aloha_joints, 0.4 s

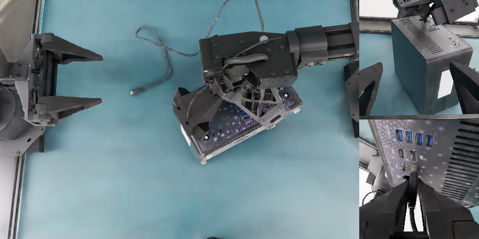R joints 3 20 -17 3 120 -27, -30 -122 235, -1 -52 -85, 87 42 -26, 7. L joints -1 -54 70 -2 -10 0, -4 177 293, -1 -100 -8, -100 0 4, 70. Camera -185 24 793, 20 2 -98, -4 -100 -3
[-0.019, -0.947, 1.213, -0.030, -0.176, 0.006, 1.00, 0.058, 0.346, -0.297, 0.056, 2.090, -0.474, 0.10]

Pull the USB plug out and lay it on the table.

[-0.019, -0.947, 1.213, -0.030, -0.176, 0.006, 1.00, 0.043, 0.337, -0.335, 0.042, 2.133, -0.491, 0.00]
